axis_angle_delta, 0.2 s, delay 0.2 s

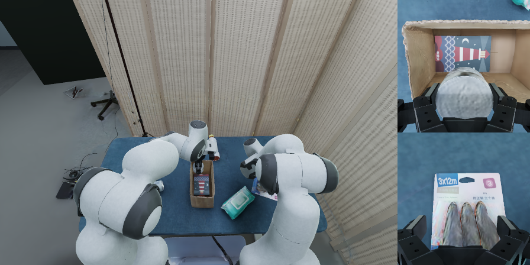R 465 -393 65, -20 -46 -87, -92 38 1, 84. L 457 26 211, 0 0 -100, -100 -2 0, 58. Camera -126 15 1085, 70 1 -72, 2 -100 0

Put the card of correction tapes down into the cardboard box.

right position: 0.0 0.0 0.0; gripper: 8.5
left position: -0.5 -1.0 -0.6; rotation: 0.59 -0.34 0.73 0.1; gripper: 1.8
